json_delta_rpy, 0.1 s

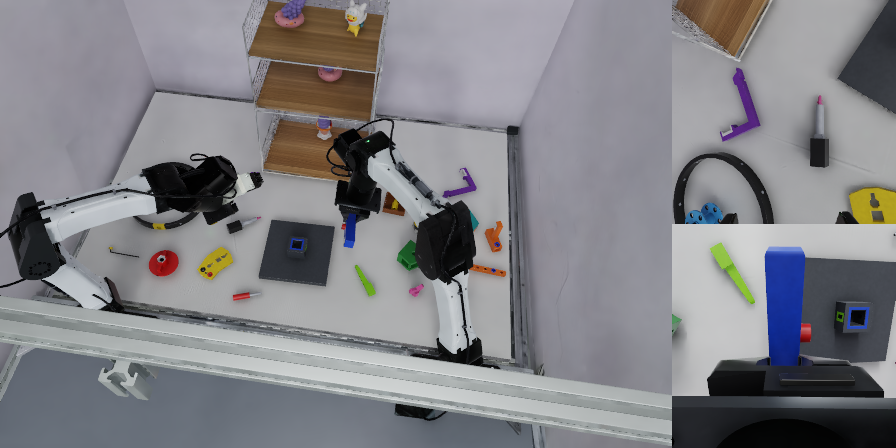R 292 -120 157, -6 17 -98, -4 98 17, 22. L 272 164 203, 59 -12 -80, -72 -52 -46, 44. Camera -390 -180 1202, 53 7 -84, 15 -99 1

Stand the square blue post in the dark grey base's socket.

{"right": {"position": {"x": 0.1, "y": -0.3, "z": -0.8}, "rotation": {"roll": -0.1, "pitch": 0.2, "yaw": 0.1}, "grip": 0.00}, "left": {"position": {"x": 0.3, "y": -10.8, "z": 0.5}, "rotation": {"roll": 1.9, "pitch": -1.2, "yaw": -1.0}}}
